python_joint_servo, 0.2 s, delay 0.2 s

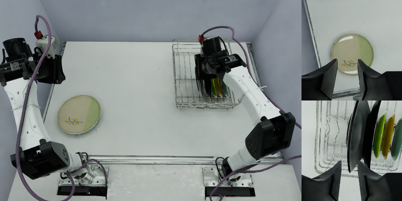R joints 19 90 86 -48 8 9, 379 -192 225, 61 7 -79, 13 -99 1, 28. L joints 23 77 92 -65 23 25, 307 378 308, 69 -13 -72, -18 -98 0, 36. Camera -164 16 962, 49 1 -87, 1 -100 0
right.servo_j([0.331, 1.577, 1.506, -0.839, 0.134, 0.158])
right.gripper.move(0.028)
left.servo_j([0.394, 1.349, 1.605, -1.138, 0.399, 0.429])
left.gripper.move(0.036)

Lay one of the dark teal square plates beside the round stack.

right.servo_j([0.327, 1.674, 1.560, -0.847, 0.130, 0.166])
